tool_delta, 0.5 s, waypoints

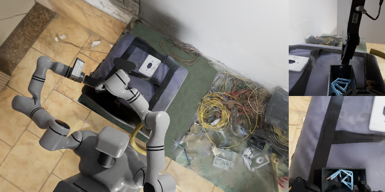R -116 1078 281, -7 99 16, 95 11 -29, 17. L -191 1104 284, 85 45 -27, -30 -1 -95, 1. Camera 1520, -1 98 22, 100 1 0

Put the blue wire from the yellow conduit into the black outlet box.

R497524487498493382501 L500500500500500500499
